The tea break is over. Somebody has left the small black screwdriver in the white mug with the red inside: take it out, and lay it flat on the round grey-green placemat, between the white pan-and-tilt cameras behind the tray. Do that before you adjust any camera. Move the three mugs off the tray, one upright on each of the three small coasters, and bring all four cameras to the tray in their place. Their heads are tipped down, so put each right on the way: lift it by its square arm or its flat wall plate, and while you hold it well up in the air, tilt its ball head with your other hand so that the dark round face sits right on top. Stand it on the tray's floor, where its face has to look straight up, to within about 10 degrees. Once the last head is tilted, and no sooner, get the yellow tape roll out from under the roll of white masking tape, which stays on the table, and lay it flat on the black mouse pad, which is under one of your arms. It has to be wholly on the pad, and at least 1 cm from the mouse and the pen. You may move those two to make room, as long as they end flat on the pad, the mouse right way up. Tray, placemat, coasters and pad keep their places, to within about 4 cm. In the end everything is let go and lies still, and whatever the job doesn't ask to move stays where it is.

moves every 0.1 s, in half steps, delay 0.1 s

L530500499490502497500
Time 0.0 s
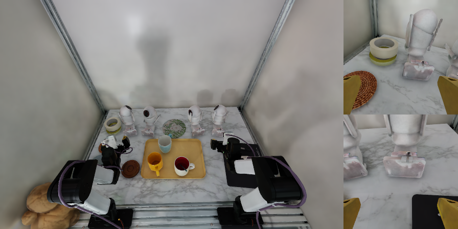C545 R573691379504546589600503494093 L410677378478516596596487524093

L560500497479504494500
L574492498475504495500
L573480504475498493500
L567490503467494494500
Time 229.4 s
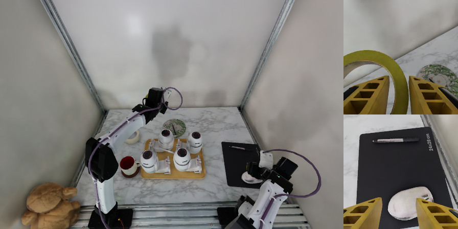C545 R601680330515575565597501476041 L482637415516547587587535464022

L500524502
L500522504
L500522504
L500522504
L500520504
L500520504
L500520504
R498500500498492500500 L527512491496510502490
R498498502500484498500 L556506480494520505490
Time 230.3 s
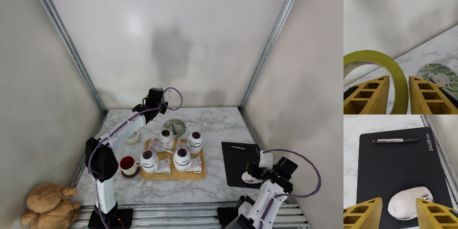C545 R601680330515575565597501476041 L482637415516548586586535464022

R496492502500478498500 L579496469494530505490
R492488505502472500500 L594482461496536504490
R489482507504470500500 L592468460500536502490
R485484508504468502500 L588464460500536502490
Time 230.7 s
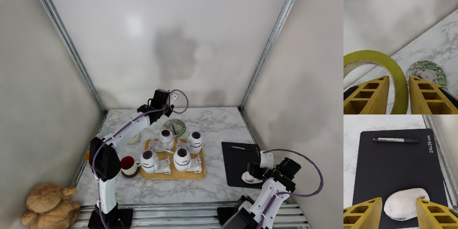C545 R603680330512575565599498483041 L493639410527552581579536451022

R481488506502474504500 L559472473500526502490
R478490504502474504500 L559480471498526502490
R478488502502472504500 L563486467496526504490
R478486502503472506500 L578484459496532502490
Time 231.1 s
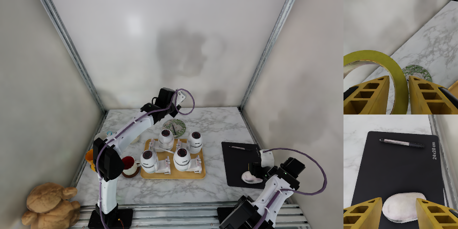C545 R603679331506574567600496495041 L504636405537553576571536440022

R480488502501476506500 L564484465498526502490
R476488503501476506500 L564486459498528502490
R476490503501474508500 L564486459498528502490
R476486503503472508500 L575484453498532500490
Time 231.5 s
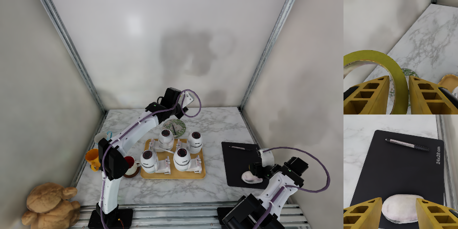C545 R602678332500574567600495505041 L514635399547555569561536430022

R478488500503478508500 L562486461498526500490
R476488501503476508500 L563492455496526500490
R474488501503476508500 L563494453496528500490
R474484503503472508500 L572496446496532500490
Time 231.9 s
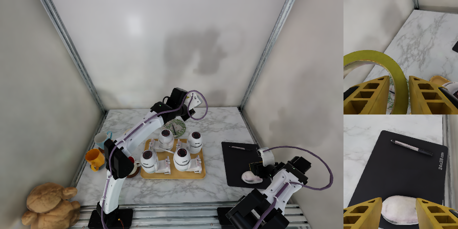C545 R602677333494574567599494515041 L524634393555556561551535422022

R476488501503478510500 L557496455496526500490
R474488499501478510500 L559500449496526500490
R472488499501476510500 L559502447496528500490
R472486499501474512500 L566504438496532500490
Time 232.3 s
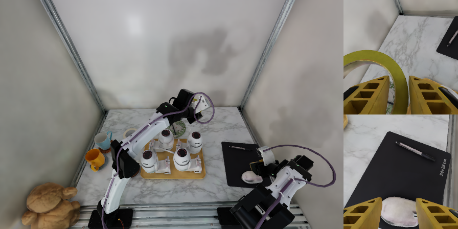C545 R602676333489574566596492525041 L534635386562558552540534415022

R472488499501478512500 L555502450496526500490
R470488499501478512500 L554508444496528500490
R468486500503476512500 L552512442494528501490
R468484500503474512500 L557516433494532501490
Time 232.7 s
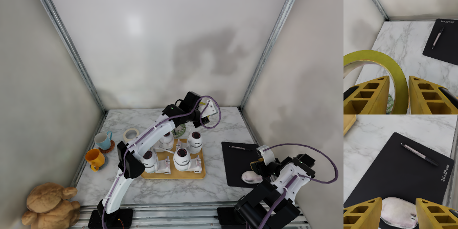C545 R602675334483574565593491535041 L543637379568560542528532410022

R468486500502478514500 L548512444496526498490
R466486498502478514500 L546518441496528498490
R464484500502476514500 L545524437494530499490
R464484500502474514500 L551534432494532499490
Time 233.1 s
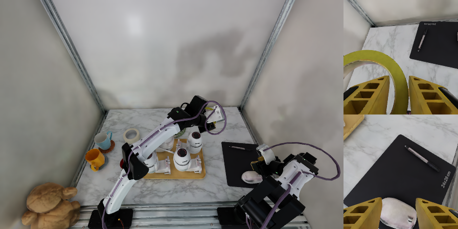C545 R601674335478574564589489544041 L550640370573561531516530406022

R466486500502478516500 L544528445496526498490
R462486500500478516500 L544538441496528498490
R458484501500476516500 L544542441496530496490
R456482501500472516500 L543550435493532495490
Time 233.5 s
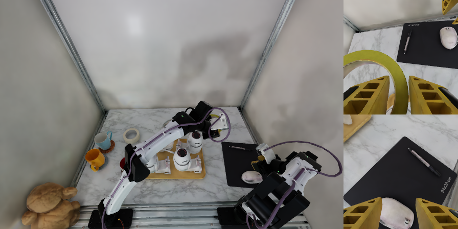C545 R601673335474574562585488551041 L555644362575563521504527404022

R460486498500478518500 L536522446497526492490
R458486499500478518500 L534510444499528488490
R456486499500476518500 L534504442500530484490
R454482501500472516500 L531522434498534486490
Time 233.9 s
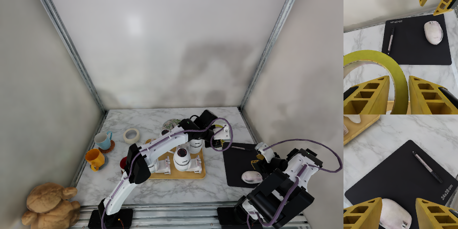C545 R600672336468574559579487559041 L559656353574567508491522403022

R458484499500478518500 L524504445499528488490
R453486497498478518500 L524490443500528484490
R451486497498478518500 L526494443500530480490
R450484500498474518500 L521520435496534484490
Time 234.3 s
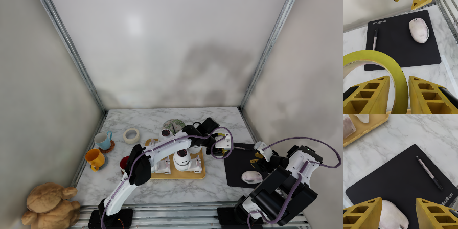C545 R598671337462574556571485568041 L562666345574567495478518404022

R455486497498480518500 L514506446498528486490
R455486497496480519500 L520498447498530484490
R451488497496478519500 L524510445498530484490
R450488500496476519500 L521528439494532487490
